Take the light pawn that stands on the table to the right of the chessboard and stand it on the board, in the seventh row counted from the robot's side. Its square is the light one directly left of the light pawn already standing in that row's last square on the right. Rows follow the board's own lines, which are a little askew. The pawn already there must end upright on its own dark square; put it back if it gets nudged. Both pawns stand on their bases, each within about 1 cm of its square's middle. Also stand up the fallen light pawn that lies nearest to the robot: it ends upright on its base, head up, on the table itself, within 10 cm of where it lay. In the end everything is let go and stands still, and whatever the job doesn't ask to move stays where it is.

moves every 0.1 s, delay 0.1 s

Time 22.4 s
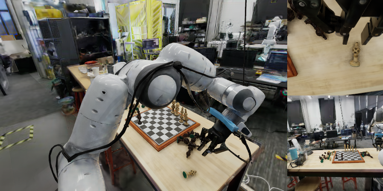C525 R562631364436575481467496594029e504532340

R500506487493501505500
R500503490494501504500
R500502491494501503500
R500502492495501503500
R500502492495501503500
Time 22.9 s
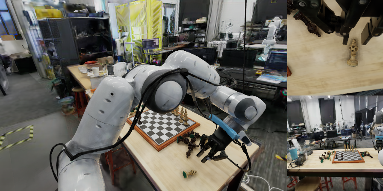C525 R561637361431570480469496595029e508536341

R500502492495501503500
R500502492495501502500
R501500492495501502500
R502498493495501502500
R502495494496501501500
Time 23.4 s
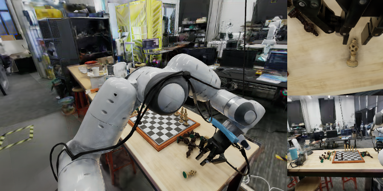C525 R560640360430568479469497595029e509537341

R503494494496501501500
R503492495496501500500
R503492495496501500500
R503493495496501500500
R502496497496500500500
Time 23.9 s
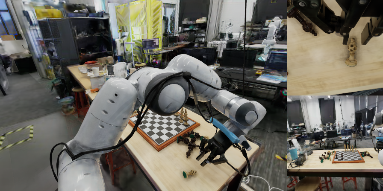C525 R561639359429567479470497595029e509538342

R501499498497500500500
hold
hold
hold
hold
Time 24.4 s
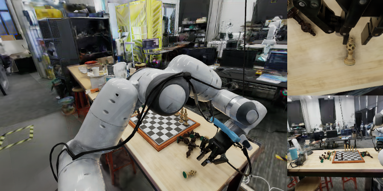C525 R561639359429567478470499595029e510538342

hold
hold
hold
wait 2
R491508497500500500520
R485516494500500500520
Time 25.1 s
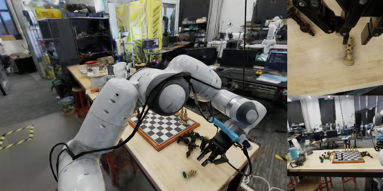C525 R561639358429567477470500595032e510539342

R484517494500500500517
R482520493501500499507
R483520494
R483519494501499497500
R484516495502499497500
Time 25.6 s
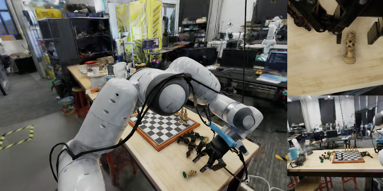C525 R557644357427565477470501595049e509539342

R487511496502499497500
R488508497502499497500
R489507497502499497500
R489508496502499497500
R489508496502499497500
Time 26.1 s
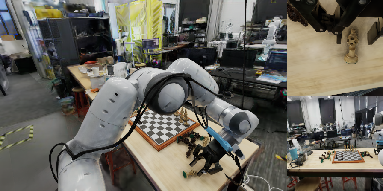C525 R553648355427564476470501595049e509538342

R489509496502500497500
R490507497502500497500
R492504498502500496500
R494502499503499496500
R495501499503499496500
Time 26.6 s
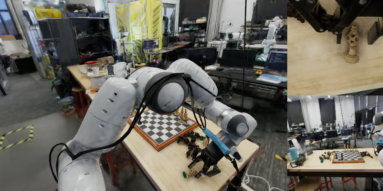C525 R552650355427564476470501595049e508537342

R495501499502499497500
R495502499502499497500
R494501499
R495501499
R496501499
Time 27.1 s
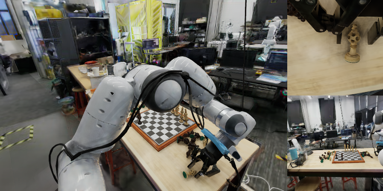C525 R551650355429566477469501595049e507536342

hold
hold
hold
R502501500
R502500501
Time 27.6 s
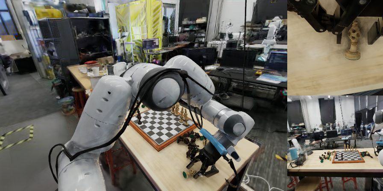C525 R550650354429567477469501595049e506534341

R502500501
R502500501
R502500500
R502500500
R502500500
R502500500500501500460
R502500500500501500460
R502500500500501500460
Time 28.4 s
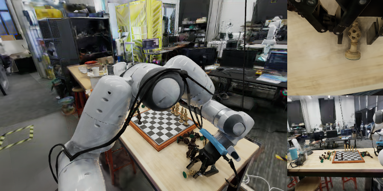C525 R550650354430567477469500595040e506534341

R502500501500500501465
R501500501500500501475
R500500501500500501480
R500494501499502498480
R499487500499503494480
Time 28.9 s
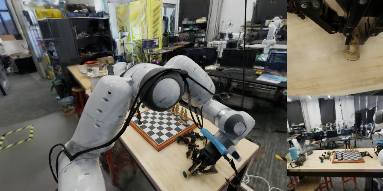C525 R551650354430567477469500595021e505533341

R500485500497507487490
R499484500496510480490
R495485498495512476490
R490485497495513474490
R487486496494513474490
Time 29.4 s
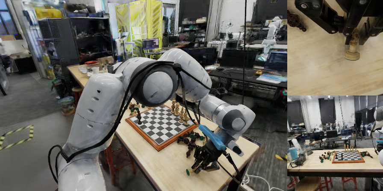C525 R554647356440578480477508597021e500529338

R485487496494513473490
R485488496495513473490
R485489496496513473490
R486490495496514474490
R486490495496514474490
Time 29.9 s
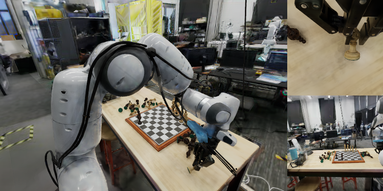C525 R555643356465592480496520598021e484518332

R487490495497514474490
R487491497497514474490
R487491498497513474490
R487491499498513474490
R488491500498513474490
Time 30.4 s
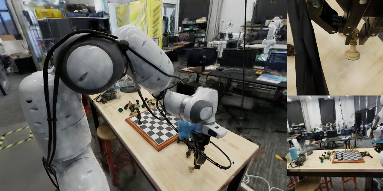C525 R556640355492597475517526595021e471513324

R488491500499513474490
R489492500499513474490
R491492500499513474490
R492496500499513474490
R494499500499513475490
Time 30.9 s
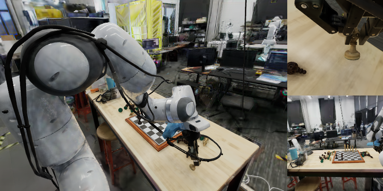C525 R556637356520593468539522589021e462511320

R494504499499512475490
R495507499499512475490
R495509498499512475490
R494511497499513476490
R495512496498512479490
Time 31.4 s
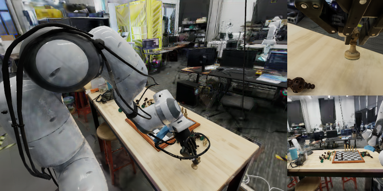C525 R557637357544580459556511582021e460511321

R495513495498511481490
R496512495498509485490
R497509494499506491490
R497506495499504495490
R498503495500503497490
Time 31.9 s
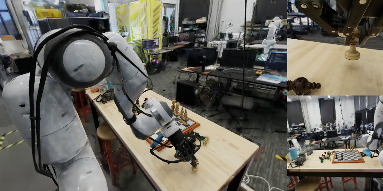C525 R556640357555569453565501576021e463511326

R498501496
R498501496
R497501497
R497502498
R497502499
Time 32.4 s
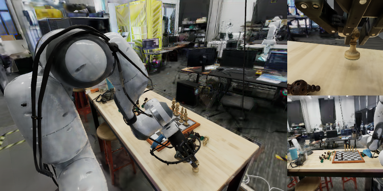C525 R556640356555568452567499575021e463512326

R497501499
R498501499
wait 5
R500503499
R500506499
R500509500
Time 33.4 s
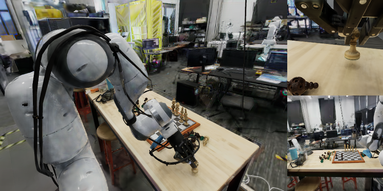C525 R556641356555568451567499575021e464512326

R500509500
R500511501
R501512502
R501512502
R501509502
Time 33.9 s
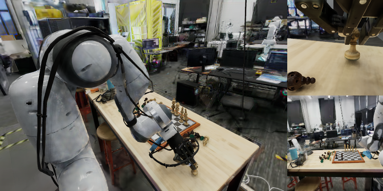C525 R555643355556567451567499574021e465512327

R502507503
R502504503
R502503504
R502503504
R502503504
R502503504
R502503504
R502503504
